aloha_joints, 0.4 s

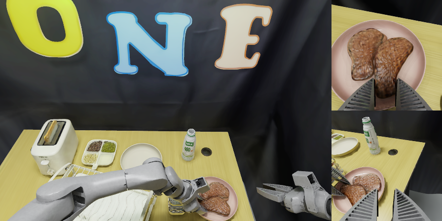R joints -101 -63 48 -103 50 -35 45, 447 -439 164, 60 44 -66, 49 -86 -13, 30. L joints -7 14 82 -90 -58 58 1, 441 -214 28, 15 -51 -85, -96 -28 0, 41. Camera 0 -22 963, 75 -3 -66, -1 -100 3
[-0.117, 0.238, 1.430, -1.578, -1.017, 1.009, 0.017, 0.34, -1.767, -1.105, 0.831, -1.805, 0.874, -0.603, 0.790, 0.25]

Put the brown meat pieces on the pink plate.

[-0.114, 0.243, 1.430, -1.580, -1.014, 1.000, 0.013, 0.54, -1.767, -1.105, 0.831, -1.805, 0.874, -0.603, 0.790, 0.33]
